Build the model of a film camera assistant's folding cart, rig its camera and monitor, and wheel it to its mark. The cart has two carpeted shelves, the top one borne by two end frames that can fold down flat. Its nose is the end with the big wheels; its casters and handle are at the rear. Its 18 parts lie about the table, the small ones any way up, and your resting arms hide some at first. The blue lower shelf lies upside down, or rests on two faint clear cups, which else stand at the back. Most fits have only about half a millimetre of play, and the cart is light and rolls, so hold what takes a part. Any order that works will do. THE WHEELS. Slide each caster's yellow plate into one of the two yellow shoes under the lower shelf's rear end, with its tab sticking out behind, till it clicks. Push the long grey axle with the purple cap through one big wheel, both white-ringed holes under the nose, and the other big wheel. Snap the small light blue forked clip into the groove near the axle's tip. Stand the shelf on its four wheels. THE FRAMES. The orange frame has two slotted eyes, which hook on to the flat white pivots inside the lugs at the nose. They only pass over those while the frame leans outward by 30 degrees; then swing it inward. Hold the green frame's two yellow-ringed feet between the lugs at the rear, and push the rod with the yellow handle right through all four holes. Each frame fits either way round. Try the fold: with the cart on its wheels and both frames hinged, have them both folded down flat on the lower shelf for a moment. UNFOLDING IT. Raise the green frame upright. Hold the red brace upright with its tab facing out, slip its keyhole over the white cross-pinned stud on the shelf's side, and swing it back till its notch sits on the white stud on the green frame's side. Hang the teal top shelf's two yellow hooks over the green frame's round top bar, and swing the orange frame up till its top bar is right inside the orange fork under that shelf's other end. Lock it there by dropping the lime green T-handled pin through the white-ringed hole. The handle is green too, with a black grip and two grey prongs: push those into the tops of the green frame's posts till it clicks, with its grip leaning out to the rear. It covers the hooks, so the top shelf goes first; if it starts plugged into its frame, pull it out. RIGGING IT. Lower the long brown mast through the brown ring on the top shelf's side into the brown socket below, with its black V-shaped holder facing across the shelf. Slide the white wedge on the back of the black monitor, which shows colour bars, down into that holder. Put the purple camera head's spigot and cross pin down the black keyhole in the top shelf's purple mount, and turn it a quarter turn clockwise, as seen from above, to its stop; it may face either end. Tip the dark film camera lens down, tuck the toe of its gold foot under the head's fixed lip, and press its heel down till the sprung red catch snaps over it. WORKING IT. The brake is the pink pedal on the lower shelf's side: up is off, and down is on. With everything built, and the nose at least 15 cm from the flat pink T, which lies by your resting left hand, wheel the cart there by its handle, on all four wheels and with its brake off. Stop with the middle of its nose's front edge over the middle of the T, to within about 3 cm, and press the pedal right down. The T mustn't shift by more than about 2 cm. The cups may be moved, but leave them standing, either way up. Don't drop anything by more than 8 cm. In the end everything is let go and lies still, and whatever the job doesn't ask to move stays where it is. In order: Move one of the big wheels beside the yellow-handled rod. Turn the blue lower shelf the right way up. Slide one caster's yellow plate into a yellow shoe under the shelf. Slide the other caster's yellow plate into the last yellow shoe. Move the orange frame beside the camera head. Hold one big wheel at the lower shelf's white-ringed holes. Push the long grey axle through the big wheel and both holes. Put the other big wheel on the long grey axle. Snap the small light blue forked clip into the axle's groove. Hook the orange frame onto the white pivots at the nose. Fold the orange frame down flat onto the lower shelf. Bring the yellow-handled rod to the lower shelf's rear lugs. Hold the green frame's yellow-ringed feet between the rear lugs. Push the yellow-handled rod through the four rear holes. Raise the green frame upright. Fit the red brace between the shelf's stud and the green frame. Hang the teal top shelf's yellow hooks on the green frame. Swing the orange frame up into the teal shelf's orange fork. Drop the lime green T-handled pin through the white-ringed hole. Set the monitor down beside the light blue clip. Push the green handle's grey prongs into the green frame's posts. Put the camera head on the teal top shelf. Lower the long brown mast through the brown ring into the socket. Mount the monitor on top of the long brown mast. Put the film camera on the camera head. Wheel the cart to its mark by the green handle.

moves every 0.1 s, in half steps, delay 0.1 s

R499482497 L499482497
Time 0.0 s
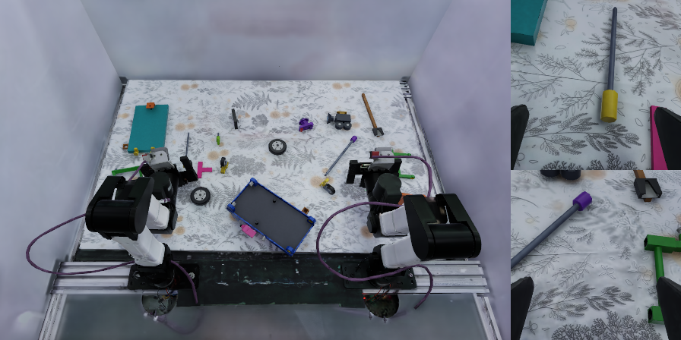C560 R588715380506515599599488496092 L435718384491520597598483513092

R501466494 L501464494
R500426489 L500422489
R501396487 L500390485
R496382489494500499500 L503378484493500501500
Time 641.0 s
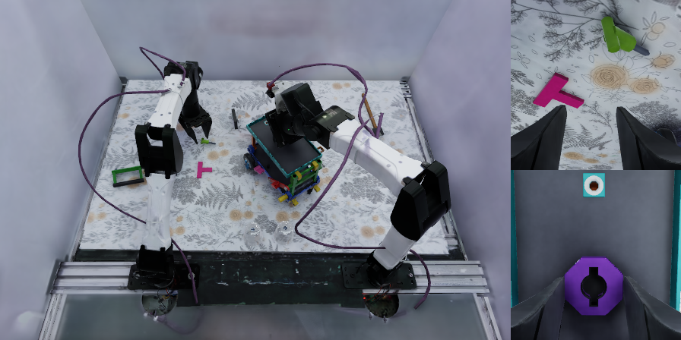C560 R516687385461570560584500554042 L453718406494600496578507562036

L503474534523438517500
L504472532524438515500
L504474530524438515500
L503474528526438516500
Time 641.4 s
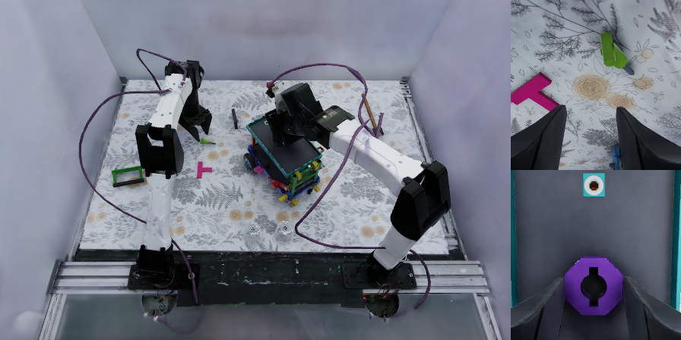C560 R516687385461570560584500554042 L452718409489599499558508581036

L503474523526438516500
L503474519528438516500
L501472518530438515500
L501478518528440516500
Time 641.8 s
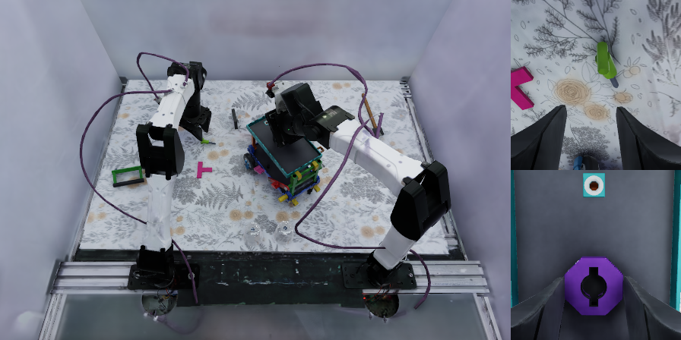C560 R516687385461570560584500554042 L451718409482598500534506594036

L501486518526442516500
L501494518520456515500
L501500513512470512500
L500498511509482510500
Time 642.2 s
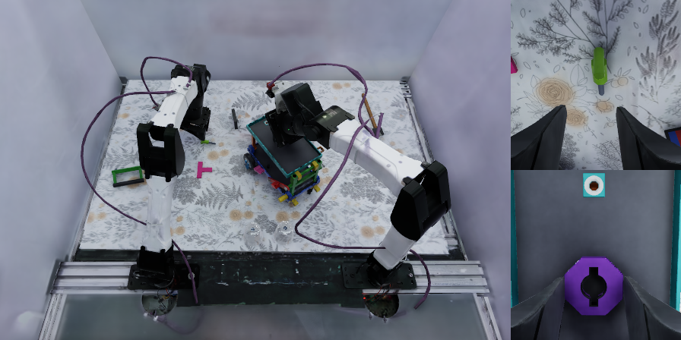C560 R516687385461570560584500554042 L452719410478597501513502599036

L500504511506488511500
L500510509502492510500
L502516505500494511500
L502518501498496510500
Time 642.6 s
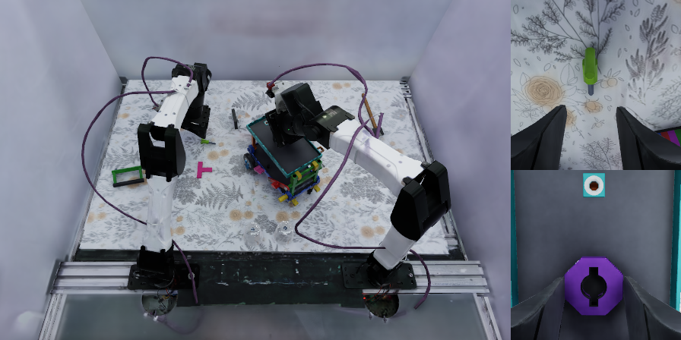C560 R516687385461570560584500554042 L452719411477597501509501600036

L501512498500498509500
L500504500500498509500
L499502502502498510500
L499502502503498508500
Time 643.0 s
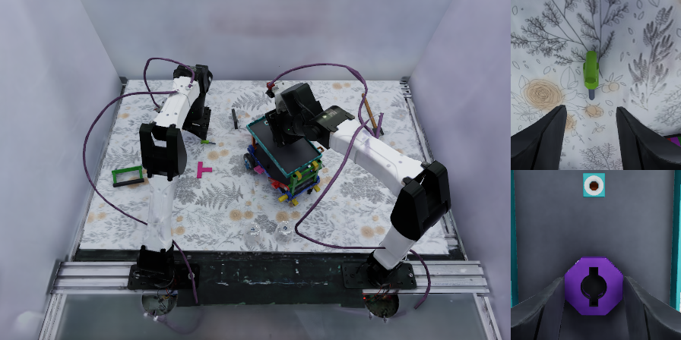C560 R516687385461570560584500554042 L452720411477597500508502600036

L499504502503498508500
L500504500501498507500
hold
L498504499
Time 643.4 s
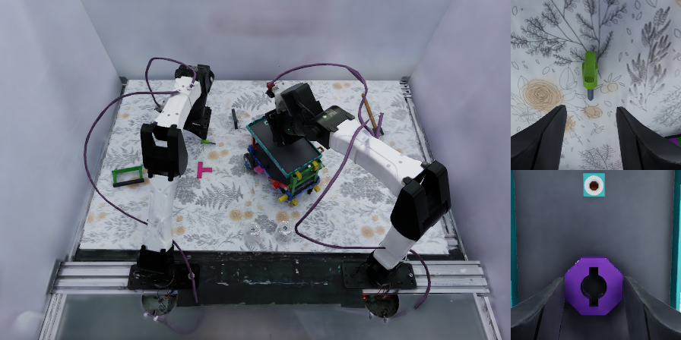C560 R516687385461570560584500554042 L452719411474596501508501600036

L498504499
L498504499
L498504499
L499504497
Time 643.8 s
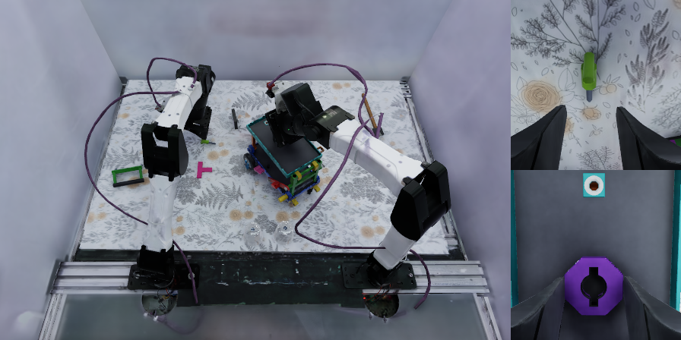C560 R516687385461570560584500554042 L452719411473596501507501600036

L496518498498502499500
L493532497500506500500
L494528499
L494516508507506499500
L497492523514508497500
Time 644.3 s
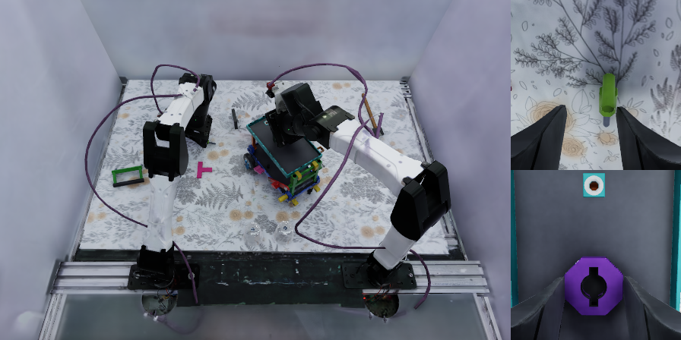C560 R516687385461570560584500554042 L451729408471596495508507599036

L495490522514508497500
L495486517512508497500
L495476517512506497500
L495472517514506497500
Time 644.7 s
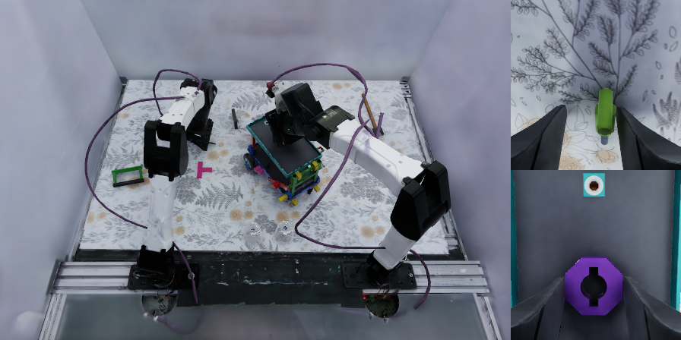C560 R516687385461570560584500554042 L451732409471596496510507599036

L493478517512504498500
L492484514512504498500
L491488516510504498500
L490488513510504498500
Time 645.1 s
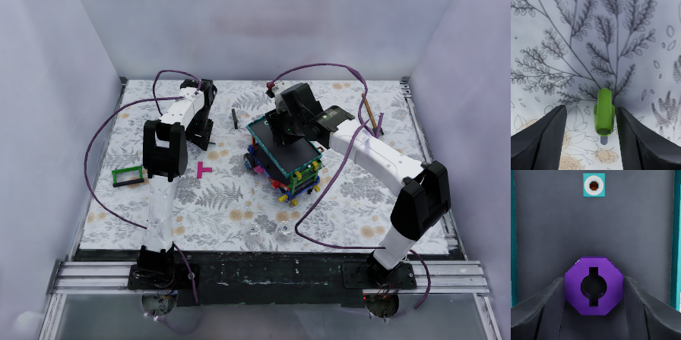C560 R516687385461570560584500554042 L451732409472596498511505599036

L492486514507502499500
L492486514507502499500
L492486514507502499500
L492486514507502499500
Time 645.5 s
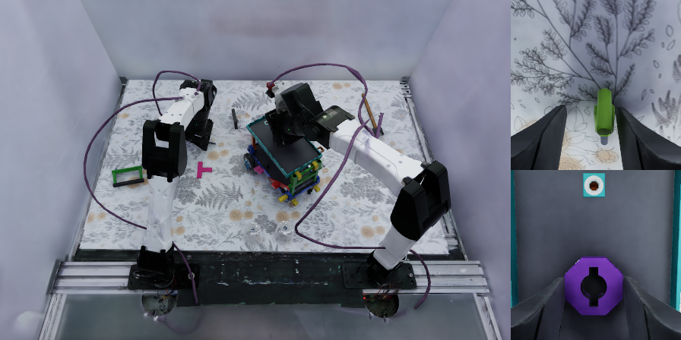C560 R516687385461570560584500554042 L451732409472596499511505599036

L492486514507502499500
L492486514507502499500
L492486509
L494488504
L498488499
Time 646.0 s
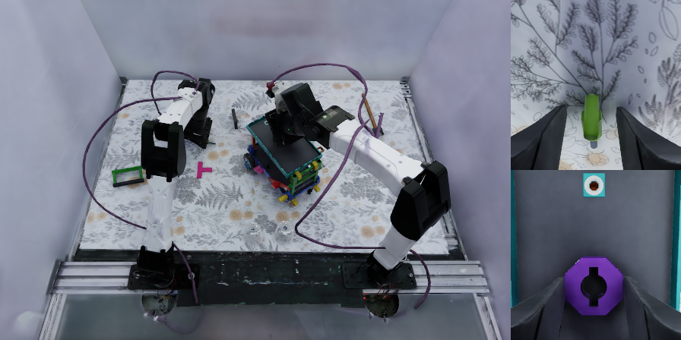C560 R516687385461570560584500554042 L450732411472596502512502599036

L503486499
L503488497
L503490499
L502492496
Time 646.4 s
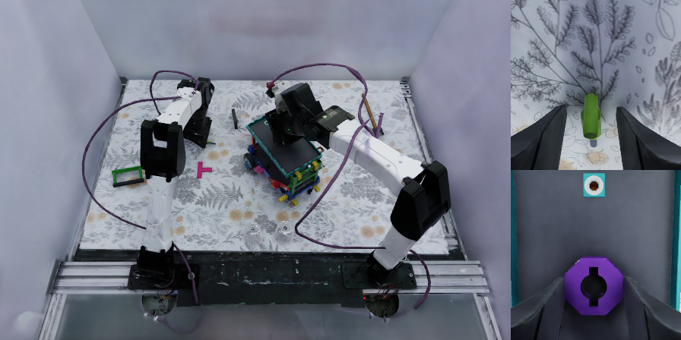C560 R516687385461570560584500554042 L450731411472596503512501599036

L502498496
L502502496
L502504496
L502504496
L502504496
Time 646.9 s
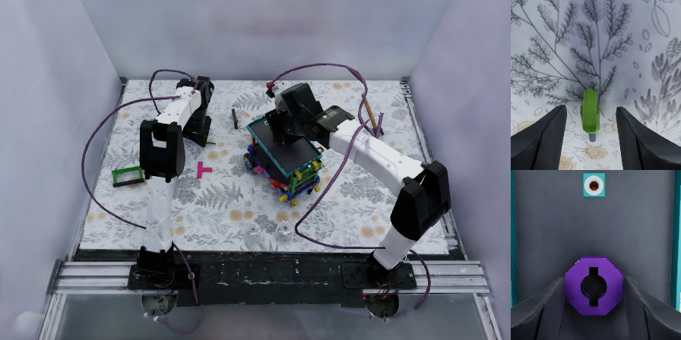C560 R516687385461570560584500554042 L450730411472596503512500599036

L502502496
L501504498
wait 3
L503502499498500499463
L501502498500500500463
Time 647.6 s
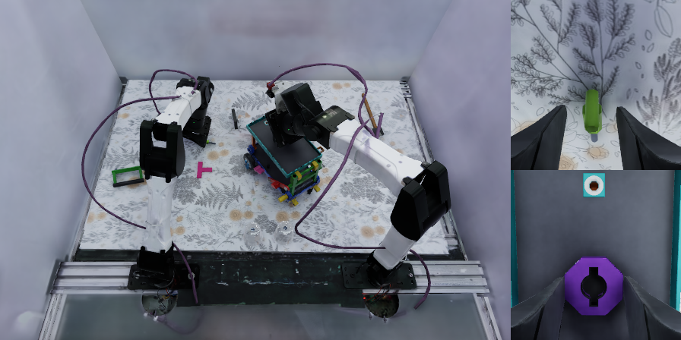C560 R516687385461570560584500554042 L450730411472596503512501599024

L500502500500500500476
L500502500500500500488
L500502500500498500488
L502502501500500500488
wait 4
L500482500
L500462500
L498424490510500498490
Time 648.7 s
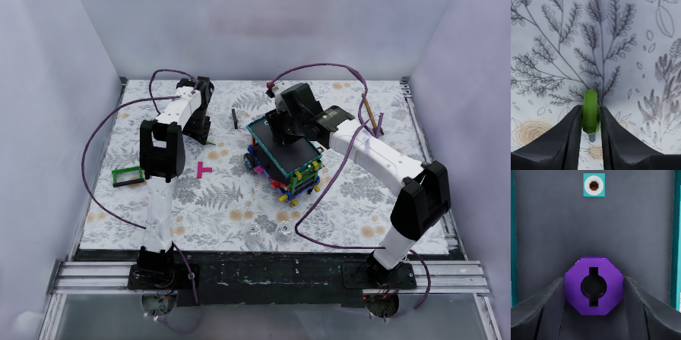C560 R516687385461570560584500554042 L449730410472596502512502599012

L496390483519500497490
L493360466531500494490
L491336461543500492490
L491330461550500491490
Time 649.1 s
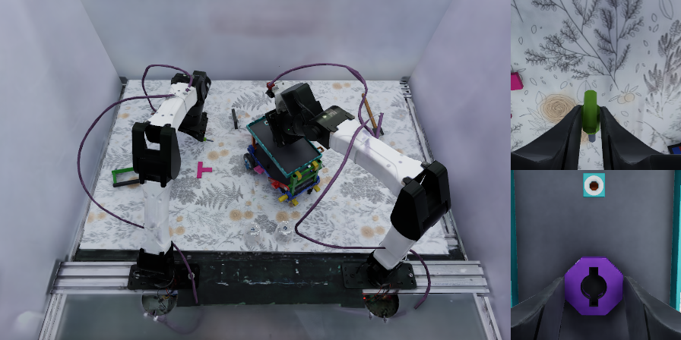C560 R516687385461570560584500554042 L448714404473596509512494599012

L492338468552500490490
L494350473552500492490
L492360473550500491490
L492360473550502491490
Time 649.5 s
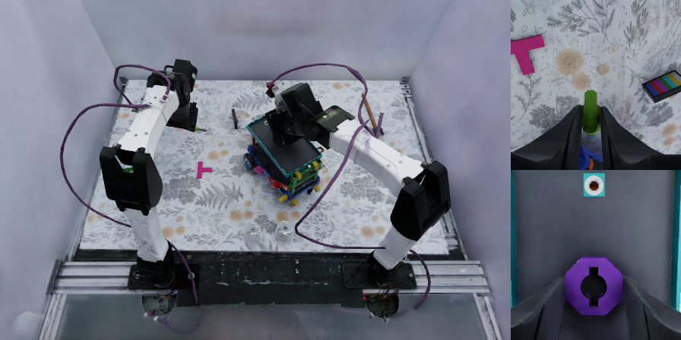C560 R516687385461570560584500554042 L447689396478592532511470595012

L493356471550502491490
L500364474550512491490
L508374475550522491490
L522410485544536493490
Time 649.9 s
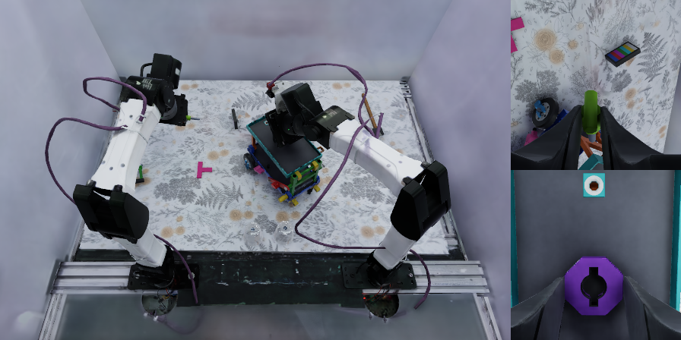C560 R516687385461570560584500554042 L446667389482582554512448584012

L535432495540546493490
L545458511535554495490
L552470520531558498490
L557476525531560498490
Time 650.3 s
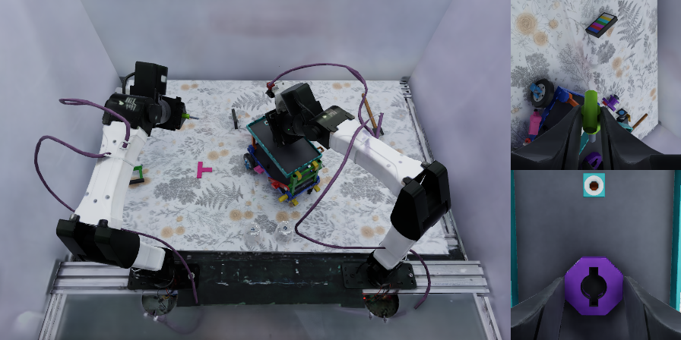C560 R516687385461570560584500554042 L450661385495575566527438573012

L558474523535562500490
L557468520539562500490
L556462518543562501490
L556458518545562502490
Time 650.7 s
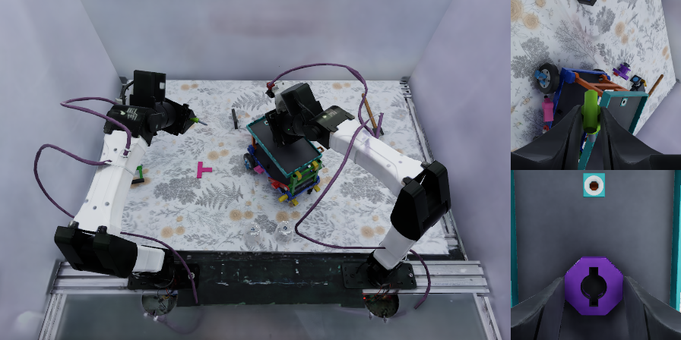C560 R516687385461570560584500554042 L457663384512570571545433559012

L556458518547562503490
L556458518549560504490
L555458515550560504490
L555456515552558505490
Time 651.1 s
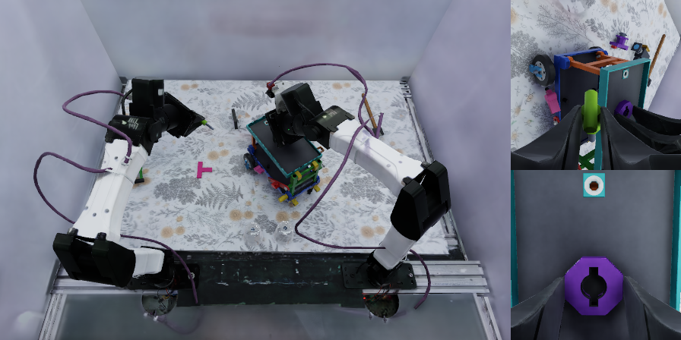C560 R516687385461570560584500554042 L463663384529561574559428537012

L554454512555558504490
L554454512557558505490
L552454510559558506490
L553452508560556507490
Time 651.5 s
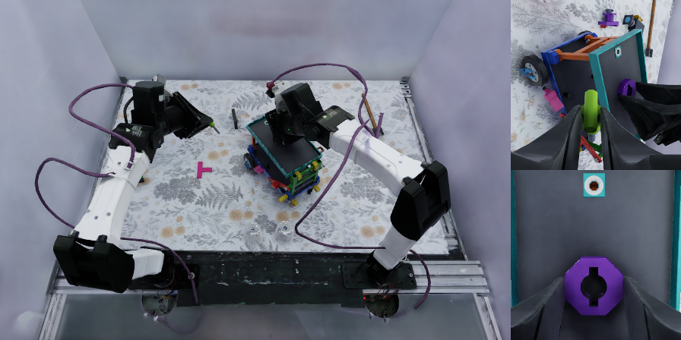C560 R516687385461570560584500554042 L470663384544551574567426511012

L552450505562554507490
L553450503564554508490
L554448502565554506490
L554450502567554507490
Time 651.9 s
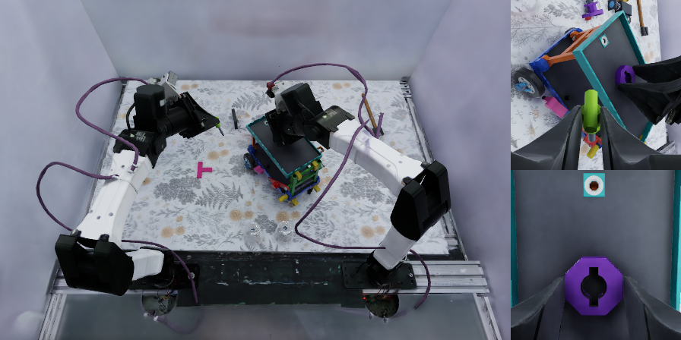C560 R516687385461570560584500554042 L475662383557540572569430484012

L555452498567554507490
L557452494569554508490
L556454492569552508490
L556458492569550508490
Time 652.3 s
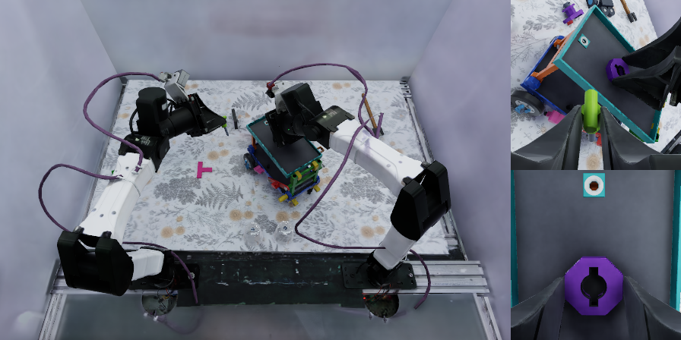C560 R516687385461570560584500554042 L481660382569528567566439456012

L554462491569550508490
L553464493569548508490
L551466494569548508490
L553472494567546507490
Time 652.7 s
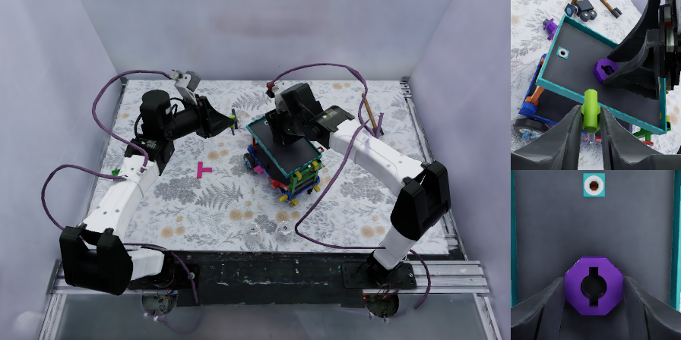C560 R516687385461570560584500554042 L487658380580516558559456432012

L553474494567546507490
L560484502569546508490
L565494511569544508490
L566510529559538504490
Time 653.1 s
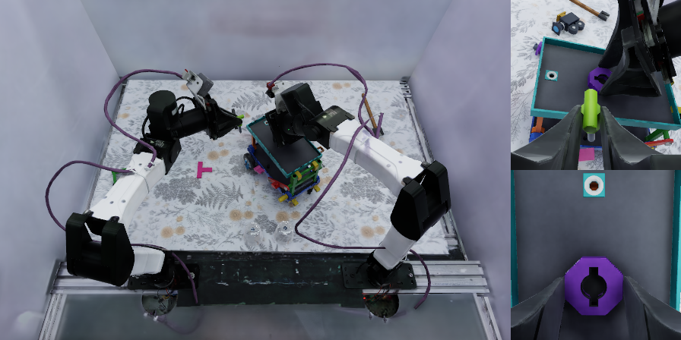C560 R516687385461570560584500554042 L494659381588508546547476415012

L565522541549530502490
L561524550543524501490
L547506538538520499490
L542494538534516497490
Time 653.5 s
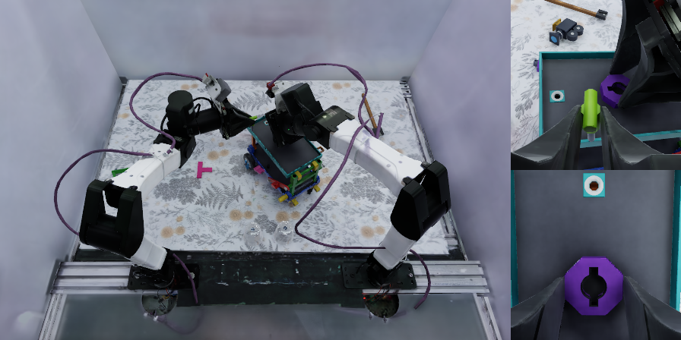C560 R516687385461570560584500554042 L502670387592508538539486409012

L538478538533514495490
L541476542529512493490
L539486536525510493490
L533488530522510494490
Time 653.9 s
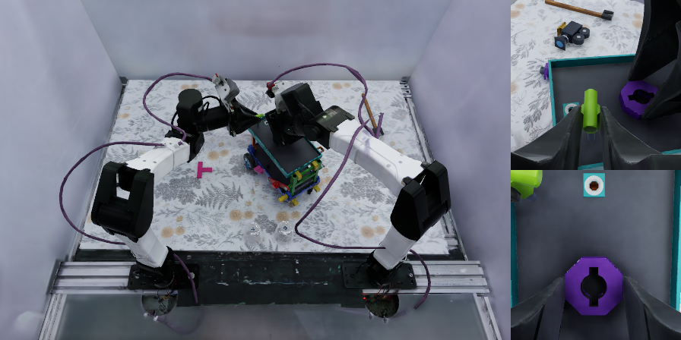C560 R516687385461570560584500554042 L506673393593506537537490408012

L525478522522508494490
L524470521522508494490
L522470520522506494490
L522474520520508494490
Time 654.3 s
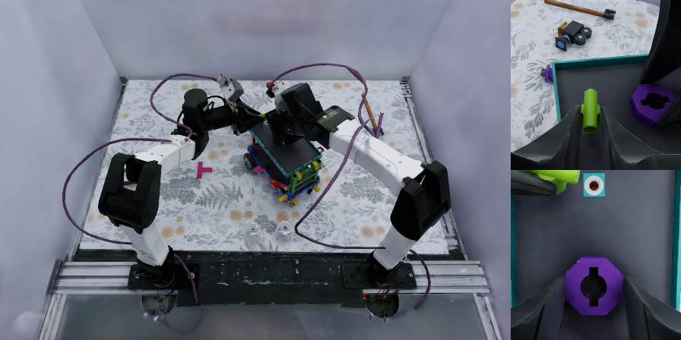C560 R516687385461570560584500554042 L507675395593505536536491407012

L522480520519506495490
L520482520518506495490
L521482518517506496490
L520482515515506496490
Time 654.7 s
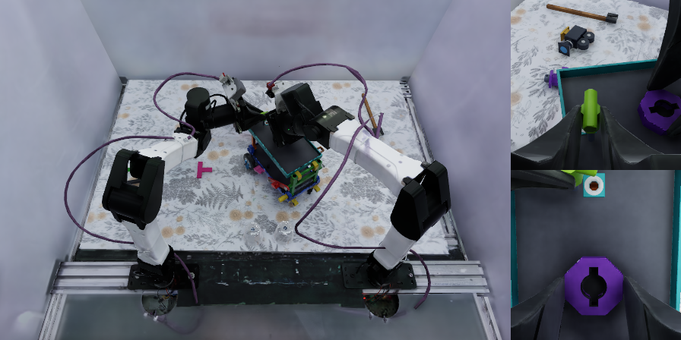C560 R516687385461570560584500554042 L509675397593504535536493407012

L517482512514506497490
L514482508514506497490
L514482508514506497490
L514482508514506497490
L514482508514506497490
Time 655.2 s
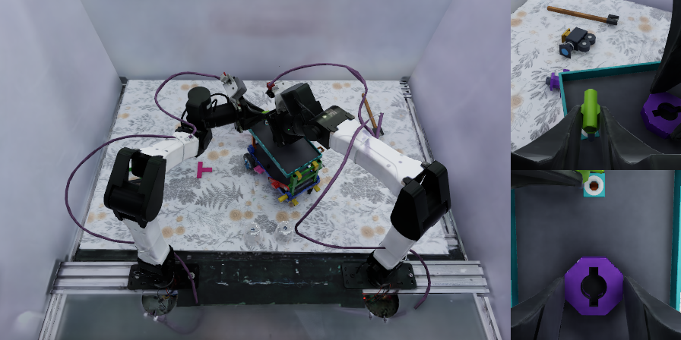C560 R516687385462570560584499554042 L509675398594503535535493407012

L512484507512504497490
L509484504512502497490
L507484503512502497490
R496500498 L506484502510500498490
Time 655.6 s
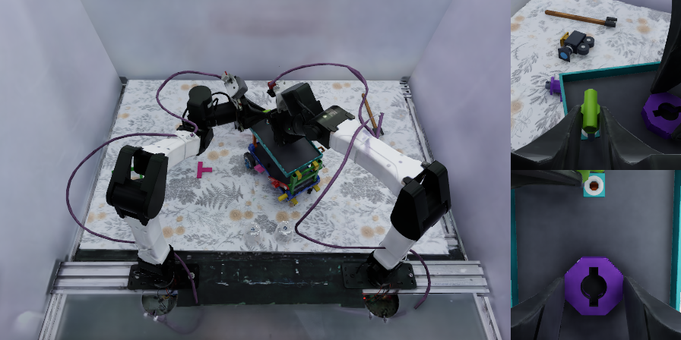C560 R517687386463570561585499552042 L511675399594501533533496406012

R496500498 L502490501
R496500498 L494498499
R496500498 L491504500
R496500498 L492506499493500501490
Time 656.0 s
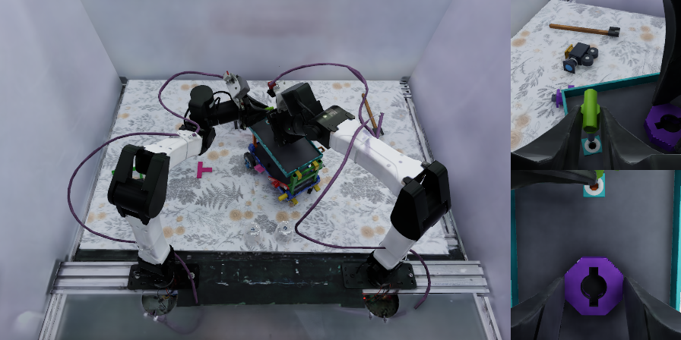C560 R517687386463570561585499553042 L512673399595499533533500405012

L494506498493500501490
L497506497493500501490
L497506497
L497504497
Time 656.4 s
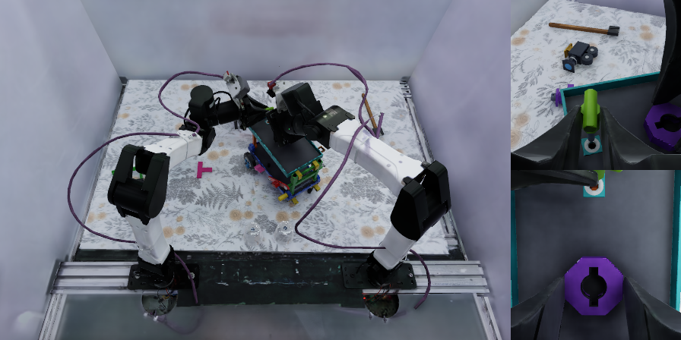C560 R517687386463570561585499553042 L512673399595500533533499405012

L497500497
L497498497
L499496497
L499496497
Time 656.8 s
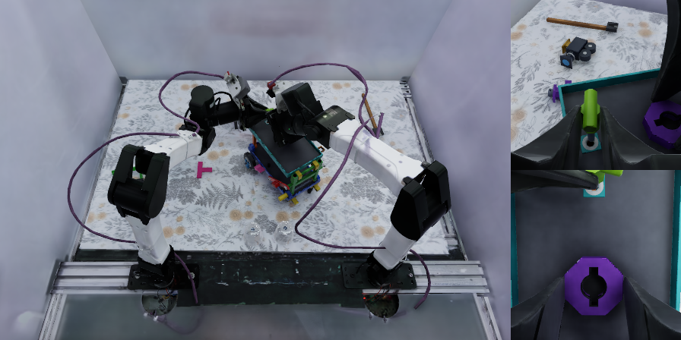C560 R516687386462570561584499554042 L512674399595501533533498405012

L499494497
L498494499
L498494499
L498496499
